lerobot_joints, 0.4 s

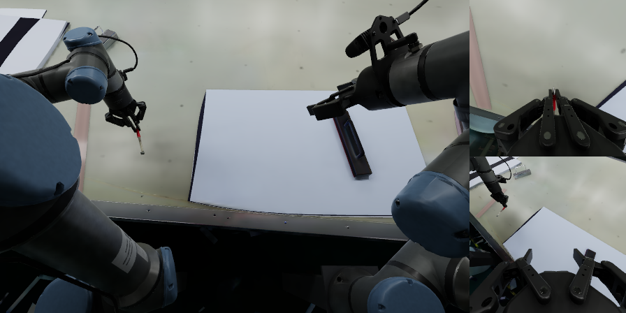R joints -53 -60 -125 -51 90 -1, 405 -190 344, 45 34 -82, 61 -79 0, 88. L joints -72 -106 -109 -65 89 -8, 504 347 70, -18 -8 -98, 42 -91 0, 9. Camera 74 2 748, 43 0 -90, 1 -100 0
{"right_j1.pos": -53.4, "right_j2.pos": -59.7, "right_j3.pos": -125.0, "right_j4.pos": -50.8, "right_j5.pos": 90.5, "right_j6.pos": -1.1, "right_grip.pos": 100, "left_j1.pos": -72.3, "left_j2.pos": -106.3, "left_j3.pos": -109.2, "left_j4.pos": -65.4, "left_j5.pos": 88.9, "left_j6.pos": -7.9, "left_grip.pos": 11}

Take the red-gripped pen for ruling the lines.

{"right_j1.pos": -52.5, "right_j2.pos": -62.2, "right_j3.pos": -125.7, "right_j4.pos": -47.3, "right_j5.pos": 92.8, "right_j6.pos": -3.9, "right_grip.pos": 100, "left_j1.pos": -72.5, "left_j2.pos": -105.8, "left_j3.pos": -108.8, "left_j4.pos": -67.5, "left_j5.pos": 87.9, "left_j6.pos": -12.7, "left_grip.pos": 0}
